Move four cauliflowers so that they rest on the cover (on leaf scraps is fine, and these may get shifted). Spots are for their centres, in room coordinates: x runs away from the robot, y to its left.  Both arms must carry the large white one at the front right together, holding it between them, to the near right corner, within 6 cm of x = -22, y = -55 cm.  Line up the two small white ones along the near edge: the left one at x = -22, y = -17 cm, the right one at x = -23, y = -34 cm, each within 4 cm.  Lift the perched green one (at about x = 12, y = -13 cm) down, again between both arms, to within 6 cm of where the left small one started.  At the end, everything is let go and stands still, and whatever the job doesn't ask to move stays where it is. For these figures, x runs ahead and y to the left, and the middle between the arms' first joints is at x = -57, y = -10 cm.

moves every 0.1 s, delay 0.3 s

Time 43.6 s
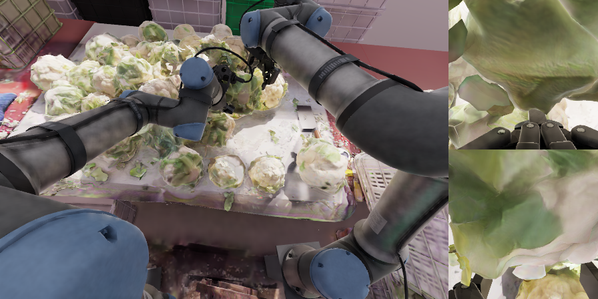C560 R539633398484598489443500582075 L509645375524587542587500450000

R531514486500496501500 L539514486501497500499
R530516487500497501500 L538515487501496499499
R529518488500497501500 L536516488501497499499
R525524489 L532522490
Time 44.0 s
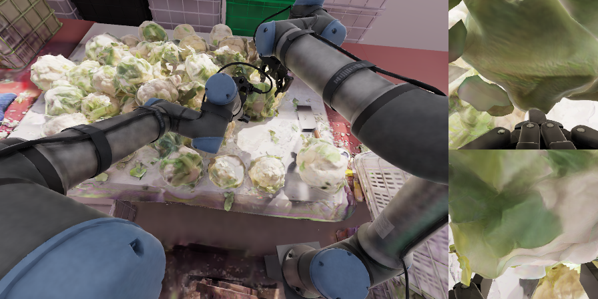C560 R552639394484598487439500579075 L523651369522587543589500454000

R522527491500497500500 L528525491501498500499
R516531492 L522530494
R512533493 L518531495
R507536495 L512532498
